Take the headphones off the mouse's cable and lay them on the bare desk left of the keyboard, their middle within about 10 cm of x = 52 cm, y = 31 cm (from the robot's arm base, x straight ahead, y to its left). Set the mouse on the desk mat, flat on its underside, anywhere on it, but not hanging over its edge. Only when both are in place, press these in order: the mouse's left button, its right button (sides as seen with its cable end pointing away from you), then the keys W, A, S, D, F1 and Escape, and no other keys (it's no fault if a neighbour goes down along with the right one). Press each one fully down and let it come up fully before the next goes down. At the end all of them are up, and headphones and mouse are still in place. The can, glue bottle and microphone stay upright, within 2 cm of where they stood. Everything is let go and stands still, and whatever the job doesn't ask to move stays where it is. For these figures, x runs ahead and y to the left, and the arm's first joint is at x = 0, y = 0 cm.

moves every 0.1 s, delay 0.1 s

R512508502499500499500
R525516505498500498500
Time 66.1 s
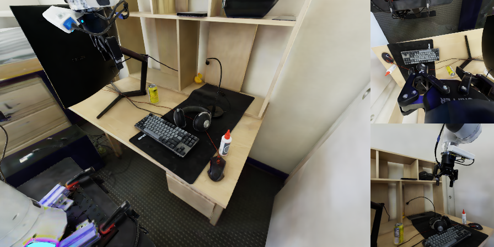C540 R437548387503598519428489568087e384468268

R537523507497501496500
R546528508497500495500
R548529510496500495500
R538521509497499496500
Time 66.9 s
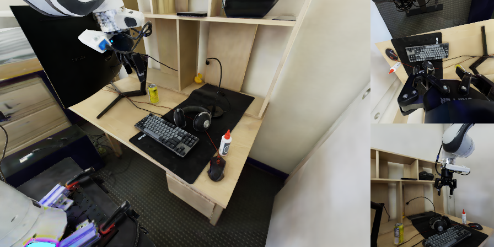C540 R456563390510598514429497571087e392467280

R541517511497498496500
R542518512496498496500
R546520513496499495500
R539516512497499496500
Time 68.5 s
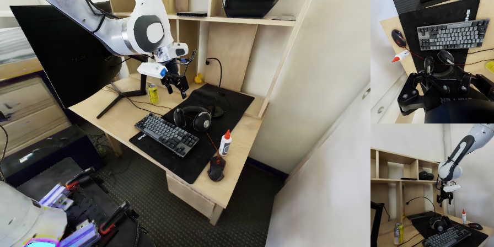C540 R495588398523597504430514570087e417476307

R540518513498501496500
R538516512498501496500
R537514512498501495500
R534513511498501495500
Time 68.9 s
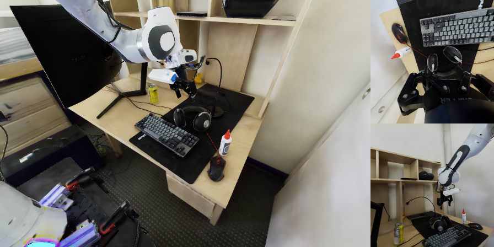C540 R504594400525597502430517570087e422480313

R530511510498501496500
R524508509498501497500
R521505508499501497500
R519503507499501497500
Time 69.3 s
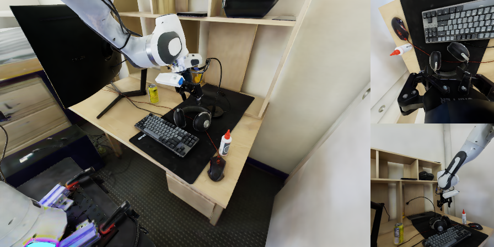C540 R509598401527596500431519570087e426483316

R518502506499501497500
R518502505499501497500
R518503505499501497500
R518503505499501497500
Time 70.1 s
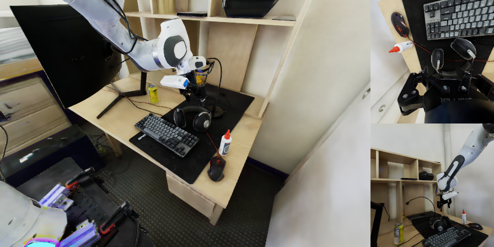C540 R514600402528596499431521569087e429486319

R509497503
R508497503
R507498503
R504499502
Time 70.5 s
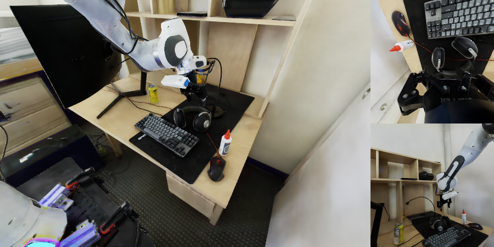C540 R515600403530595499432522570087e429487319

R502500501
hold
hold
hold
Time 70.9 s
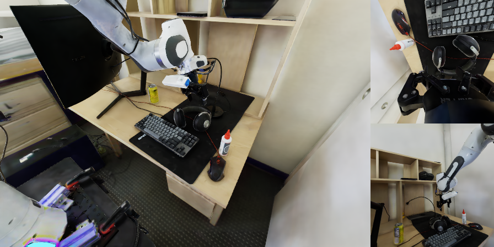C540 R516600403531595499432523570087e429487320

R499499499
R499499498
R499499498
hold
hold
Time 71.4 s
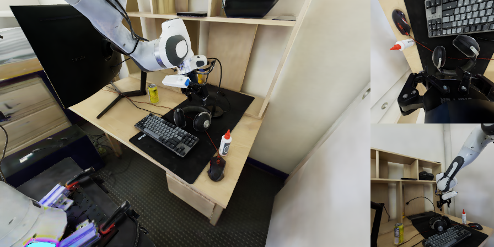C540 R516600403531595499432523570087e429487320

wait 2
R502512499
R504526499
R508540499499499499500
R511550500
R511544503
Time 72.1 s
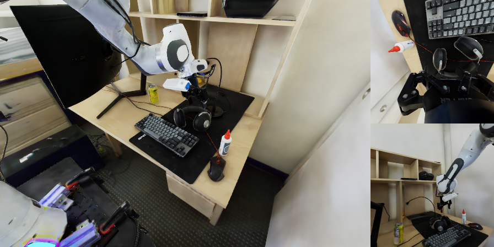C540 R517607401530595496432524569087e431490322

R514544505
R516543506
R515533507
R514531507
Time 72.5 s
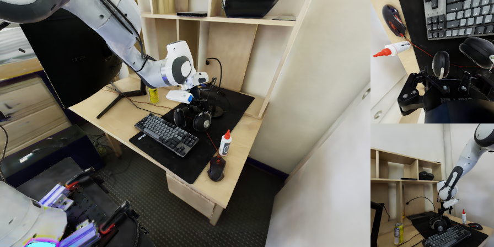C540 R520619401530595496432525569087e435496326

R514529507
R513527506
R513526506
R511520505
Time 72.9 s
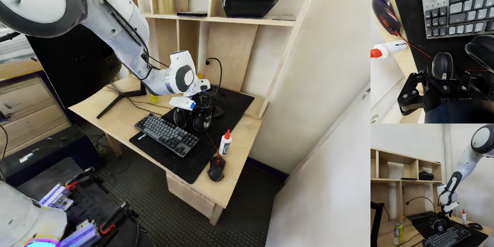C540 R522626401530595495432525569087e437500328

R509513506
R507507505503500499491
R505503505503500499491
R504502504502500499488
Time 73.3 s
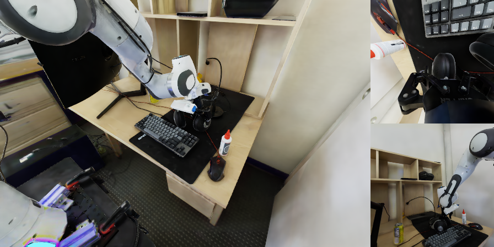C540 R523629401531595495432525569078e439503330

R504503504502500499495
R503503503502500499460
R503503502502500500460
R502503501501500500460
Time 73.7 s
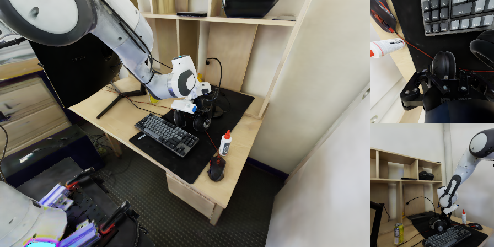C540 R524629402532595497432525569066e439503330

R501501500500500500460
R500500500500500500460
R500500500500500500460
R500500500500500500460
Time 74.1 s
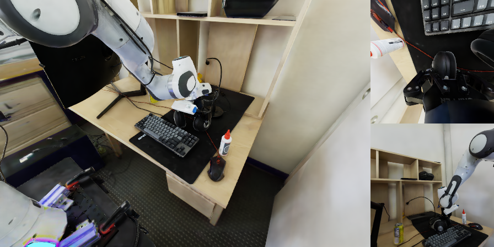C540 R524630402532595497432525569054e439504330

R500500500500500500460
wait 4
R501486501501500505490
R503473502502499509490
R504457503503499515490
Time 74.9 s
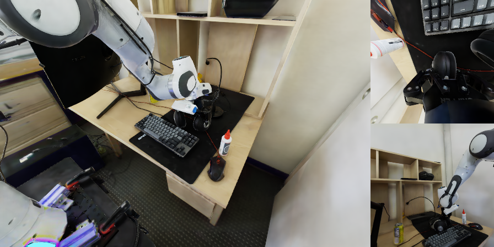C540 R525629402530595498432523570054e441503328

R504443504503499518490
R498431504503498520490
R490425505503497521490
R479420507503497522490
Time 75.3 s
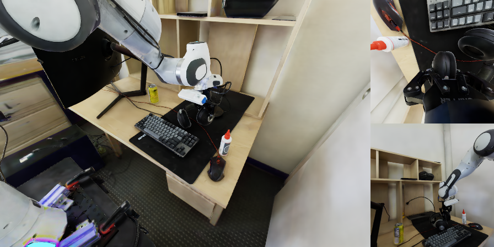C540 R528614402515599499431511572054e444501323

R471417508503496522490
R468419509503496522490
R467422509503496521490
R473445508503496516490
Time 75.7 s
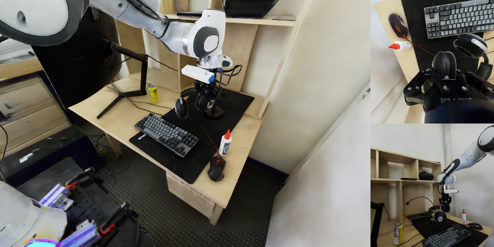C540 R524595403498600500431499572054e444498319

R480466508503496511490
R484484508503496507490
R485493507503496506490
R485494508503496505490
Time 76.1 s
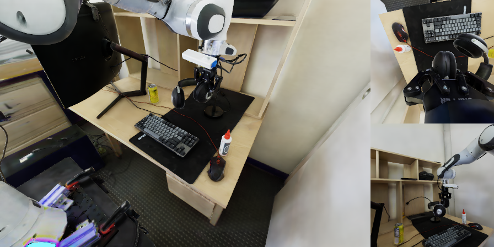C540 R522585403492600500431494572054e444498318

R486494508503496505490
R489493506503496504490
R493493504502497503490
R496495502
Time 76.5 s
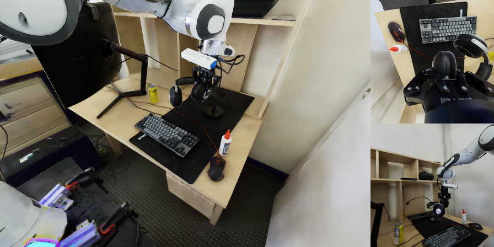C540 R519584404488599502429490570054e444498319

R498497500
hold
hold
hold
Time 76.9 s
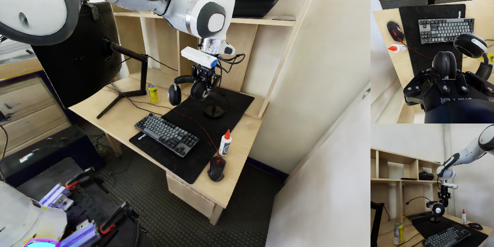C540 R519583405486599503429488569054e444497319

R486503500500502500490
R473507502500504501490
R459510503500506502490
R451512502500508502490
R447512501500510502490
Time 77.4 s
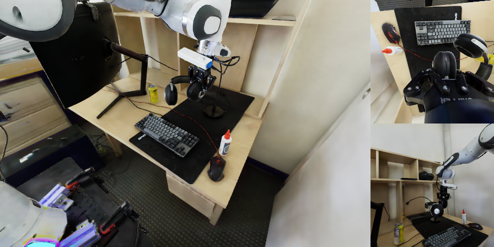C540 R511586407483598503430486570054e442495318

R460508497500508501490
R460508495500509501490
R459508495501509501490
R453510496501510501490
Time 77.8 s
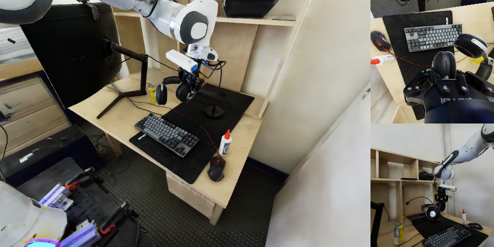C540 R499588409479598504435483574054e437491317

R462508495501509500490
R460509495500509500490
R457509496501509500490
R452510497501510501490
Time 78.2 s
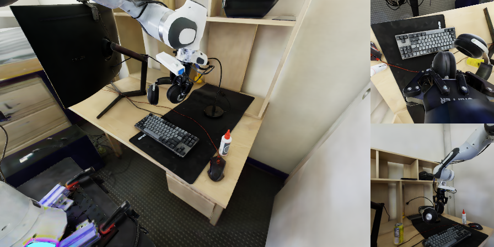C540 R488591410477597507439480577054e433487315

R462508496500508500490
R460508495500509500490
R459509495501509500490
R454510496501510501490
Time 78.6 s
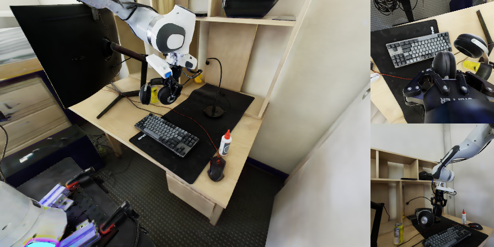C540 R477594411474596508444478580054e429484314

R463508495500508500490
R461508495500509500490
R459508496501509500490
R454510497501510501490
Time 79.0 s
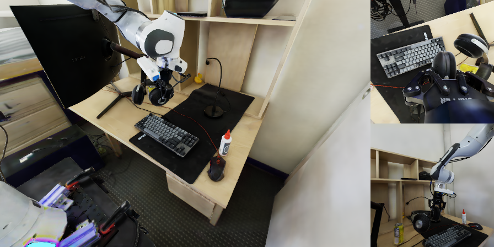C540 R465596412472595511449476582054e425482313

R464508495500509500490
R462508494500509500490
R461508495500509500490
R455509496501510501490
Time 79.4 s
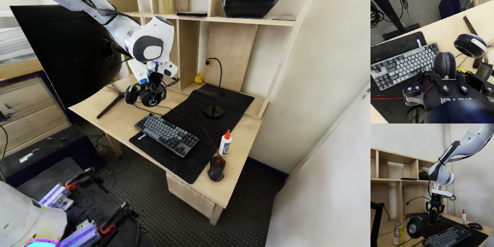C540 R454599413469594513454474585054e422480313

R465507495500508500490
R463508495500509500490
R462508495500509500490
R456510496501510500490
